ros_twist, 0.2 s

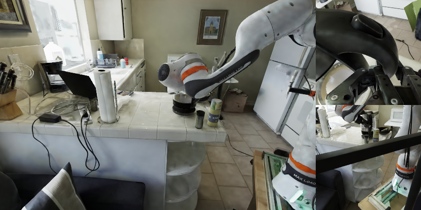R 483 -128 742, -25 -83 -50, -87 42 -26, 25. Camera 294 680 1045, 45 -79 -42, -87 -50 1

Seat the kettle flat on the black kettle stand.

twist: {linear: {x: -0.001, y: -0.001, z: -0.001}, angular: {x: 0.00, y: 0.00, z: 0.00}}
gripper: {position: 0.000}
